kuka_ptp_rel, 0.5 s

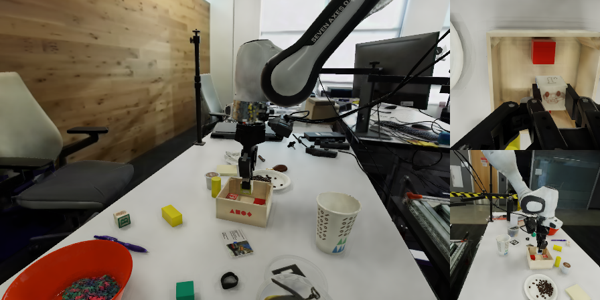R joints -1 16 1 -127 2 144 -1, 552 3 88, 0 3 -100, 0 100 3, 30. Camera 447 580 384, 27 -90 -33, -96 -28 1

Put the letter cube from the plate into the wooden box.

PTP_REL {A1 0.28, A2 3.47, A3 -0.26, A4 0.16, A5 0.05, A6 3.22, A7 0.24}
GRIP(0.0)
